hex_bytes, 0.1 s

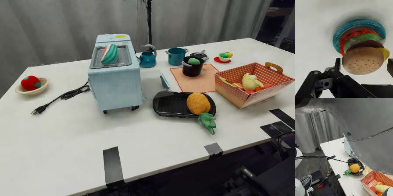R 704 374 503, 6 87 48, -99 0 13, 79. Camera 434, -2 63 78, 100 4 0

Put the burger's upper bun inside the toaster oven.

8008077FD8008008001C3
